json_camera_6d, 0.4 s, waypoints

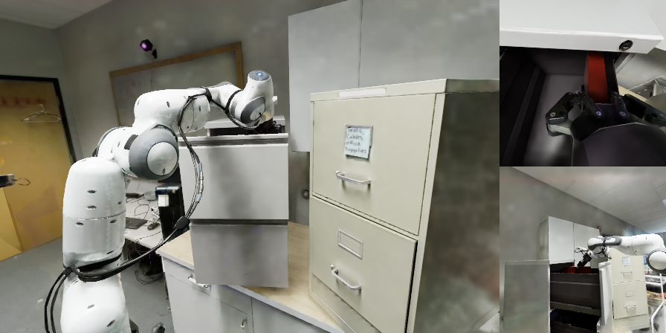R 69 -111 1076, 11 55 83, 99 -2 -12, 48. Camera 738, -5 -97 -24
{"arm": {"position": [0.069, -0.111, 1.076], "rotation": [0.045, -0.836, 0.547, 0.993, -0.022, -0.115], "gripper": 0.048}}

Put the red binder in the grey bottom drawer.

{"arm": {"position": [0.072, -0.115, 1.085], "rotation": [0.046, -0.845, 0.533, 0.993, -0.019, -0.116], "gripper": 0.001}}
